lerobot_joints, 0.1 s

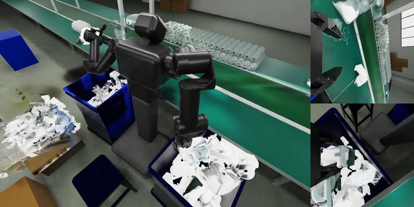R joints -47 -156 151 -119 9 -21 -2, -221 -423 21, 16 3 -99, 70 -71 10, 53. L joints 24 34 75 -121 3 49 -96, 264 555 215, 73 -38 -57, -46 -89 0, 94. Camera -641 -521 847, 56 39 -73, 57 -82 0
{"right_j1.pos": -47.4, "right_j2.pos": -156.4, "right_j3.pos": 151.1, "right_j4.pos": -119.4, "right_j5.pos": 9.5, "right_j6.pos": -21.0, "right_j7.pos": -2.3, "right_grip.pos": 56, "left_j1.pos": 24.5, "left_j2.pos": 34.0, "left_j3.pos": 74.6, "left_j4.pos": -121.3, "left_j5.pos": 3.5, "left_j6.pos": 49.1, "left_j7.pos": -95.9, "left_grip.pos": 100}

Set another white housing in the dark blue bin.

{"right_j1.pos": -50.3, "right_j2.pos": -155.7, "right_j3.pos": 152.7, "right_j4.pos": -122.0, "right_j5.pos": 10.5, "right_j6.pos": -12.3, "right_j7.pos": -1.2, "right_grip.pos": 13, "left_j1.pos": 24.5, "left_j2.pos": 34.0, "left_j3.pos": 74.6, "left_j4.pos": -121.3, "left_j5.pos": 3.5, "left_j6.pos": 49.1, "left_j7.pos": -95.9, "left_grip.pos": 100}
